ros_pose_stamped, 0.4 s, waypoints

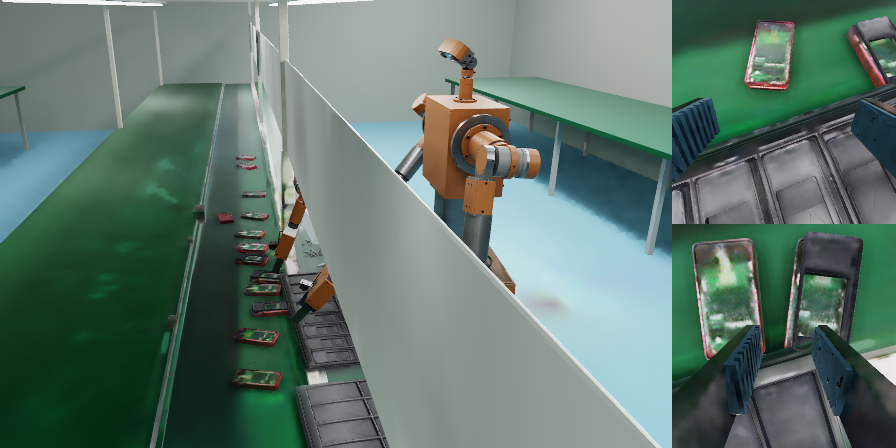R 569 -134 53, 35 -8 -93, -20 -98 1, 33. L 508 227 79, 62 -15 -77, -24 -97 -1, 87. Camera 563 1713 879, -10 -93 -34, -99 10 0
right_pose: {position: {x: 0.5685, y: -0.1341, z: 0.0527}, orientation: {x: 0.979, y: -0.097, z: 0.179, w: 0.025}}
right_gripper: {position: 0.0335}
left_pose: {position: {x: 0.5080, y: 0.2268, z: 0.0787}, orientation: {x: 0.933, y: -0.112, z: 0.339, w: 0.038}}
left_gripper: {position: 0.0872}

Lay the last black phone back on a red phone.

right_pose: {position: {x: 0.4652, y: -0.0082, z: 0.0761}, orientation: {x: 0.986, y: 0.051, z: 0.158, w: -0.002}}
right_gripper: {position: 0.0475}
left_pose: {position: {x: 0.5079, y: 0.2266, z: 0.0787}, orientation: {x: 0.933, y: -0.112, z: 0.340, w: 0.037}}
left_gripper: {position: 0.0880}
